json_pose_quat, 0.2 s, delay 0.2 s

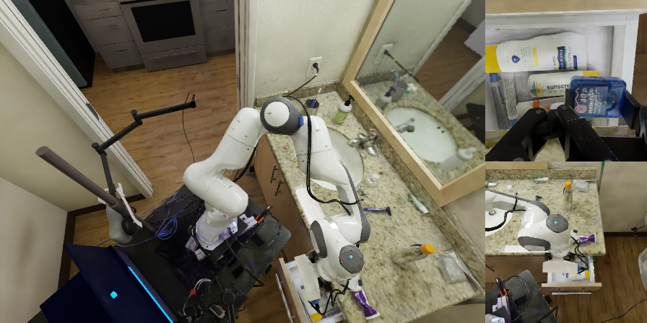R 440 73 9, -3 -3 -100, -82 58 1, 51. Camera 296 -186 996, -35 39 -85, 74 67 0
{"arm": {"position": [0.440, 0.073, 0.009], "rotation": [0.020, 0.459, -0.888, 0.007], "gripper": 0.051}}

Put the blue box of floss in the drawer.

{"arm": {"position": [0.437, 0.053, -0.042], "rotation": [-0.001, 0.488, -0.873, 0.002], "gripper": 0.011}}
